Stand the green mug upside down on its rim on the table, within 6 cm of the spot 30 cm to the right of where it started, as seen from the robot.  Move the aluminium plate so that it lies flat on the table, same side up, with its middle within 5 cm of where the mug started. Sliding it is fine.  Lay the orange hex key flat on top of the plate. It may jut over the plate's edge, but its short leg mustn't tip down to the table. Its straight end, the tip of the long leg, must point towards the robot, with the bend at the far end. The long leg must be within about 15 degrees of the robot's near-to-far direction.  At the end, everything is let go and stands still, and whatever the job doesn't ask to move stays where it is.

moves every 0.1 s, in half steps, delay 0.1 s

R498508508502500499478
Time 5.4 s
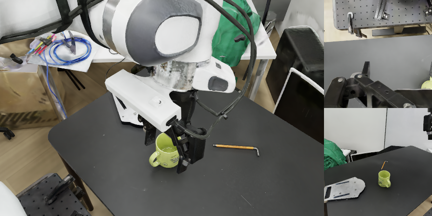C550 R498625320487594469435516574088e417542264

R497516517503500498478
R492540539508500494480
R488560561513502491490
R479592591519504489500
R473612611523504487500
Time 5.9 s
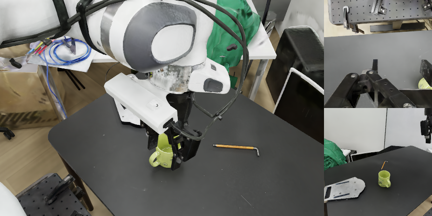C550 R498630325490596473435514574066e417542265

R469630624526504485500
R467638630528504484500
R466642633531506484500
R466642633531506484500
R470640628529506486500
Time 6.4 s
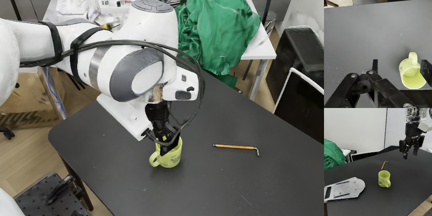C550 R493653348500599490436508576066e422541270

R472640624526506488500
R482638603521506491500
R489636584517506496500
R499620556511504498500
R509604535
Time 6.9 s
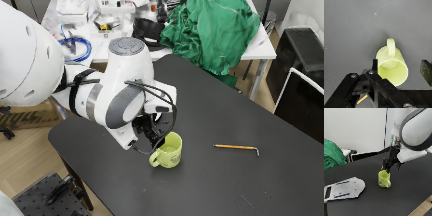C550 R488677367508600505437501578066e434539285

R513576520
R514552514
R514526514
R512510514
R511502512
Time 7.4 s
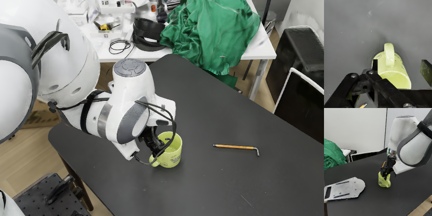C550 R488690369507600506438500578066e445541297

R509498511
R508498509
R508498509
R507500507
R505502504
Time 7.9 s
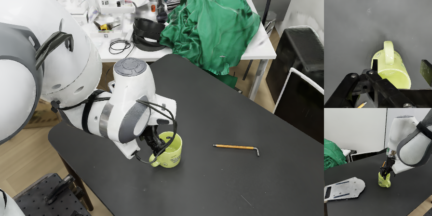C550 R489689370508599506438500578066e446541297

R502502503
hold
hold
hold
hold
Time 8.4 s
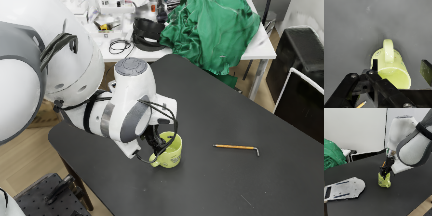C550 R490690371508599506438500579066e447542298

hold
R498508494
R498516489
R496536479500498500500
R493554468498496501500
R494564470498496501489
R499568477499498503489
R507562488501500502490
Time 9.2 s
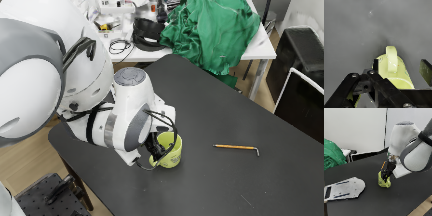C550 R489696369509599506437501577059e451543301

R509556496
R513546506
R516536513
R514524514
R513516513
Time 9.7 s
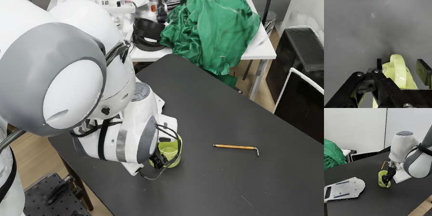C550 R490705368508599507437499577055e458547307

R510508508
R508504504
R506500501
R504500499
R505500497499500498460
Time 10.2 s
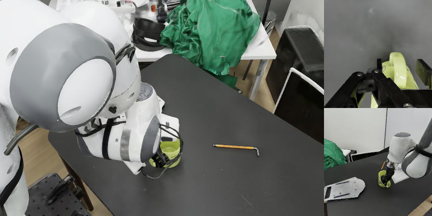C550 R491707369507600507437499577055e460549310

R503500498499500498460
R503500498499500498460
R502500499499500498460
R502498499500500500467
R500498500500500500477
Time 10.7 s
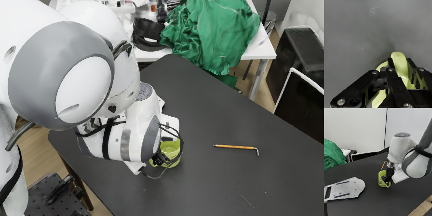C550 R492707369508599506437500577020e460549310

R502498499500500500483
R502498499500500500483
R502498499500500500483
hold
hold
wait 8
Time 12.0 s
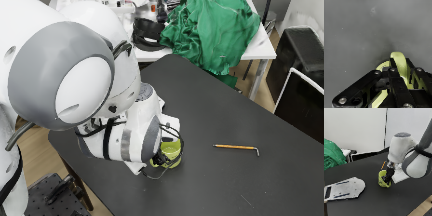C550 R492707369508599506437500578017e460549310

hold
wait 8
R500490500
R500480500
R506456494493492507490
R512436489484486513490
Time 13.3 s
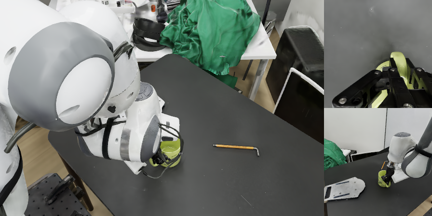C550 R492706369507600506436500577017e460548309

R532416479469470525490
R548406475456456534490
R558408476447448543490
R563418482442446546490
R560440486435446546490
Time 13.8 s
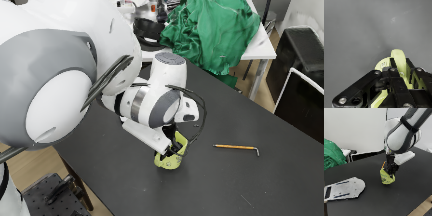C550 R498691364491598482421504561014e458546303

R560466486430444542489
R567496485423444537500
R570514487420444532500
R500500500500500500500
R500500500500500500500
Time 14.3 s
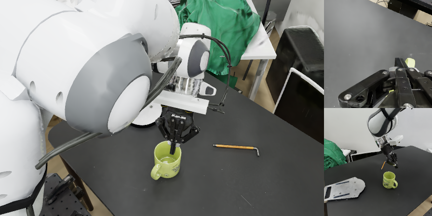C550 R506680359483579441404501529000e469553312

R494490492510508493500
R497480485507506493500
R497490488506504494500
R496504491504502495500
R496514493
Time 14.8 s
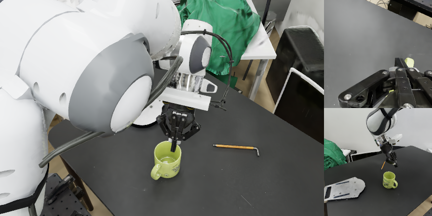C550 R506677359482580442404500530000e470554312

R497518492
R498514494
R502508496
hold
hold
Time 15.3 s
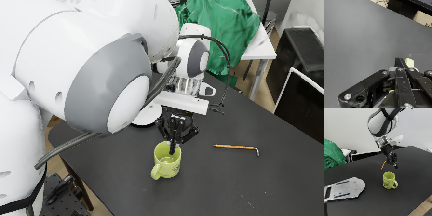C550 R505679358483581443404500529000e469553312

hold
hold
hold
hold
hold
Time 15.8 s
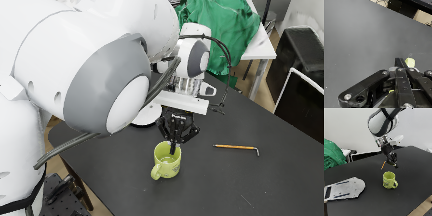C550 R505679358483581444405501531000e469553311

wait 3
R496502501502502499540
R494504499505504497540
R488508496516508492540
R478510493524514486540
R466512484537520480540
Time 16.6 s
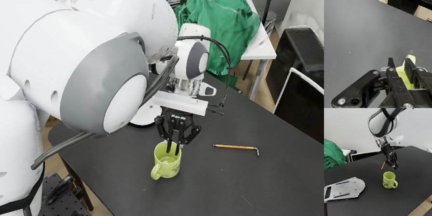C550 R505680359484583447405503532026e467552310

R456512474546526475535
R449512467553530472526
R443512458557534467517
R444510456559534466508
R446510452556534465500
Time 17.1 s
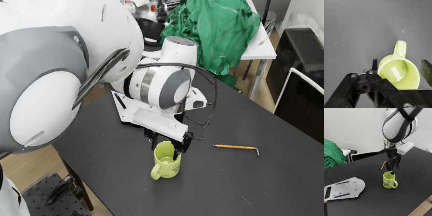C550 R499685360491597478413503549066e453544300

R453508454547528469500
R459506460539524472500
R468502471527516479500
R477500479519510485500
R487498487512506492500
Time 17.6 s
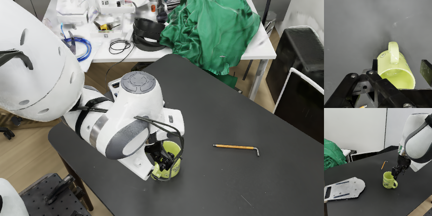C550 R492687355507600506423501564066e437539290

R494498494507502496500
hold
hold
hold
hold
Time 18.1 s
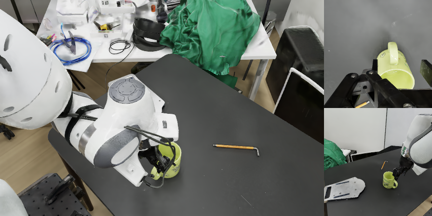C550 R491687354510599510425501566066e435539288

hold
hold
hold
R500512500498498501500
R500522500497496502500
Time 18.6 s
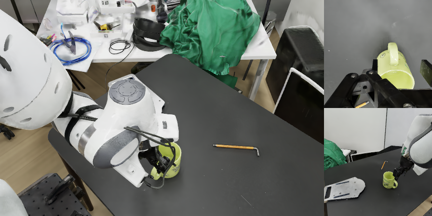C550 R490687354510599510424501565066e435539288

R501546497496494505500
R502568499494492506500
R504580499494492506489
R507586503494494506489
R509582513497498507490
